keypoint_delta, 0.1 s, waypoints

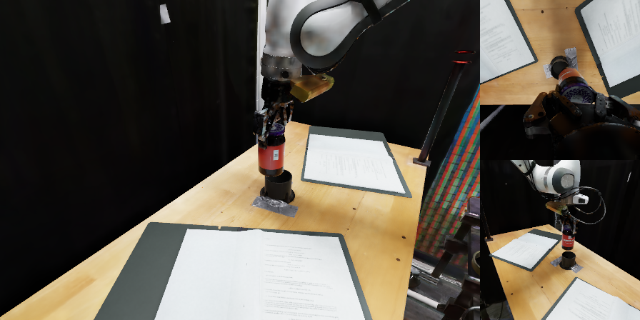R 79 288 603, -6 100 7, -63 1 -77, 72. Camera 474, 0 50 87, 100 1 0

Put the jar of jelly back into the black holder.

R524487513470501470522500532
